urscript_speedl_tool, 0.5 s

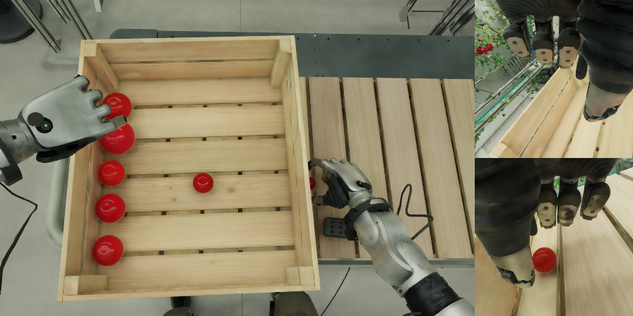R 162 665 156, -43 90 -3, 5 -1 -100, 50, tips -10 -73 136, -12 -141 139, 3 -89 86, 15 -87 85, 32 -94 83. L -173 466 183, 0 97 24, 84 -13 53, 41, tips -2 75 135, -2 131 137, 9 87 86, 22 90 85, 38 96 78. Camera 986, 3 95 30, 100 -3 0

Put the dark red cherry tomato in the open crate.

speedl(in_tool([0.012, -0.012, 0.032, 0.01, 0.00, 0.00]), a=5) # right
rq_move(128) # right
set_thumb([0.001, -0.003, 0.000]) # right
set_index([0.001, 0.003, 0.000]) # right
set_middle([0.000, 0.000, 0.000]) # right
set_ring([0.000, 0.000, 0.000]) # right
set_little([0.000, 0.000, 0.000]) # right
speedl(in_tool([0.000, 0.000, 0.000, 0.00, 0.00, 0.00]), a=5) # left
rq_move(133) # left
set_thumb([0.000, 0.000, 0.000]) # left
set_index([0.000, 0.000, 0.000]) # left
set_middle([0.000, 0.000, 0.000]) # left
set_ring([0.000, 0.000, 0.000]) # left
set_little([0.000, 0.000, 0.000]) # left
